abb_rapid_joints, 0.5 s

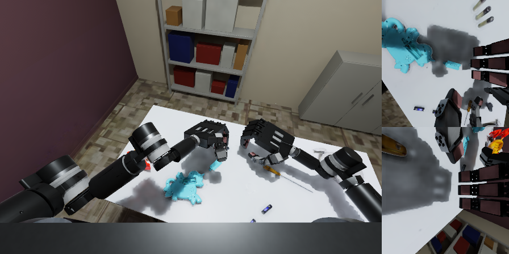R joints 123 -53 -122 -73 -24 -48 66, 532 -269 64, -25 91 -32, 97 25 -4, 39, tips -24 92 161, -34 129 158, -38 153 136, -36 171 109. L joints 33 102 143 76 -12 -54 134, 472 -124 113, -19 -93 -30, -70 -8 71, 76, tips -26 -97 158, -9 -176 184, -16 -198 159, -12 -215 128. Torso joints 13. Base. Camera 111 2 738, 64 0 -77, 0 -100 0
T_ROB_R: MoveAbsJ [122.9,-52.6,-122.1,-73.0,-23.8,-47.6,66.3], vmax, fine, tool0;
T_ROB_R: g_MoveTo 39.0;
T_ROB_R: Set_thumb [-24.2,91.6,161.3];
T_ROB_R: Set_index [-34.0,129.3,157.9];
T_ROB_R: Set_middle [-38.2,152.7,136.0];
T_ROB_R: Set_ring [-35.6,170.9,109.0];
T_ROB_L: MoveAbsJ [32.5,102.1,142.9,75.6,-11.7,-54.1,133.6], vmax, fine, tool0;
T_ROB_L: g_MoveTo 76.2;
T_ROB_L: Set_thumb [-25.9,-97.2,157.9];
T_ROB_L: Set_index [-8.6,-176.0,183.8];
T_ROB_L: Set_middle [-15.8,-198.4,159.0];
T_ROB_L: Set_ring [-12.0,-214.5,127.6];
Set_torso [12.5];
Set_base [0.0,0.0,0.0];

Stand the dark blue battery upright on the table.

T_ROB_R: MoveAbsJ [131.8,-64.3,-128.0,-62.3,-28.6,-48.4,66.6], vmax, fine, tool0;
T_ROB_R: g_MoveTo 38.4;
T_ROB_R: Set_thumb [-24.1,91.5,161.6];
T_ROB_R: Set_index [-34.1,129.4,158.0];
T_ROB_R: Set_middle [-38.4,152.5,135.8];
T_ROB_R: Set_ring [-35.8,170.6,108.8];
T_ROB_L: MoveAbsJ [38.4,90.5,139.4,101.9,-7.6,-75.2,137.2], vmax, fine, tool0;
T_ROB_L: Set_thumb [-25.6,-97.5,157.3];
T_ROB_L: Set_index [-8.6,-175.9,183.7];
T_ROB_L: Set_middle [-15.1,-199.1,159.4];
Set_base [0.0,0.0,0.2];
